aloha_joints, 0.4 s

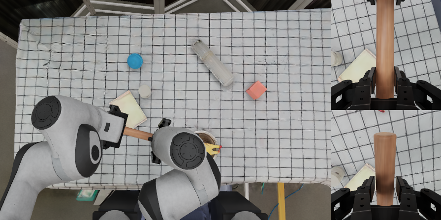R joints 18 -9 25 -146 20 147 86, 347 88 210, 5 21 -98, -97 25 0, 31. L joints -5 -19 6 -153 -17 128 71, 377 207 213, -7 -26 -96, -97 24 1, 25. Camera 359 60 1004, 10 0 -99, 1 -100 0
[-0.093, -0.329, 0.104, -2.664, -0.297, 2.240, 1.233, 0.29, 0.315, -0.159, 0.440, -2.553, 0.348, 2.567, 1.508, 0.36]

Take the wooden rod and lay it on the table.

[-0.093, -0.329, 0.104, -2.664, -0.297, 2.240, 1.234, 0.00, 0.316, -0.159, 0.440, -2.555, 0.350, 2.571, 1.506, 0.00]
